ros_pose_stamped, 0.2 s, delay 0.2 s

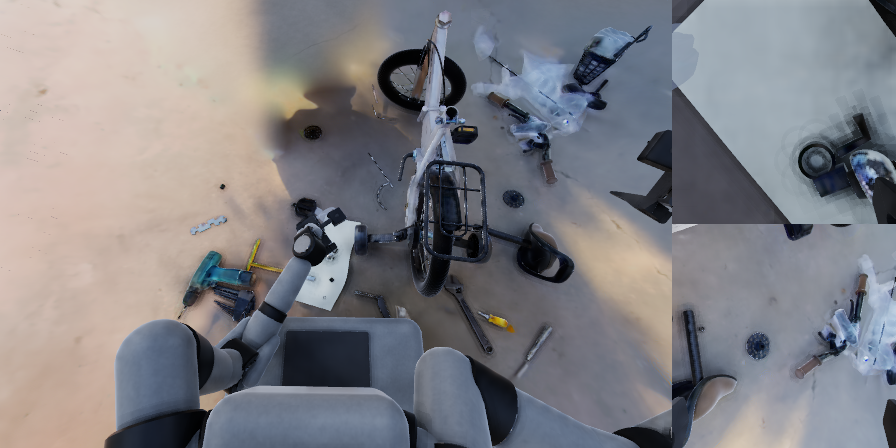R 380 -531 532, 69 11 -71, 67 -44 59, 89. L 450 26 77, 29 -21 -93, -81 -57 -12, 88. Camera 89 -34 933, 43 1 -90, 0 -100 -1
right_pose: {position: {x: 0.3797, y: -0.5308, z: 0.5320}, orientation: {x: 0.774, y: 0.506, z: 0.347, w: 0.156}}
right_gripper: {position: 0.0892}
left_pose: {position: {x: 0.4498, y: 0.0263, z: 0.0771}, orientation: {x: 0.867, y: -0.463, z: 0.181, w: 0.027}}
left_gripper: {position: 0.0884}

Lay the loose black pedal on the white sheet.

right_pose: {position: {x: 0.3796, y: -0.5306, z: 0.5319}, orientation: {x: 0.774, y: 0.506, z: 0.346, w: 0.156}}
left_pose: {position: {x: 0.5007, y: 0.0505, z: 0.0757}, orientation: {x: 0.876, y: -0.427, z: 0.223, w: 0.035}}
left_gripper: {position: 0.0900}
